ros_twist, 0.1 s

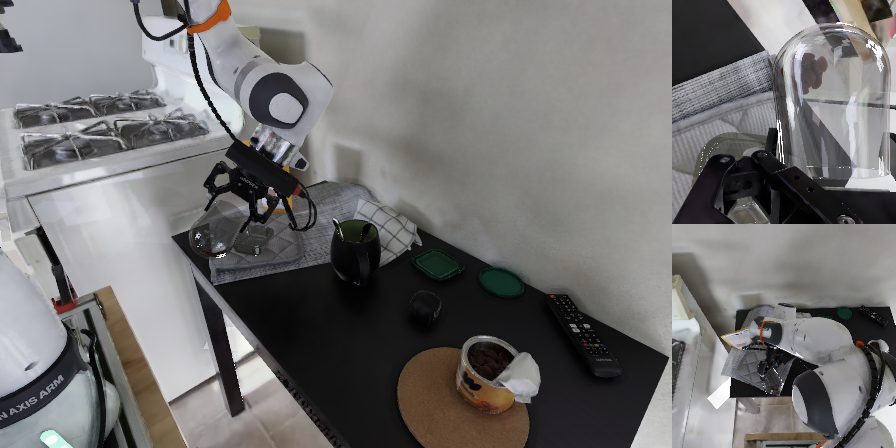R 342 212 113, -56 24 -79, -56 59 58, 78. Camera 112 -426 507, 54 65 -54, 77 -64 0

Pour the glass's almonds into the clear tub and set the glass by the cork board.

twist: {linear: {x: 0.000, y: 0.000, z: 0.000}, angular: {x: 0.00, y: 0.00, z: 0.00}}
gripper: {position: 0.039}
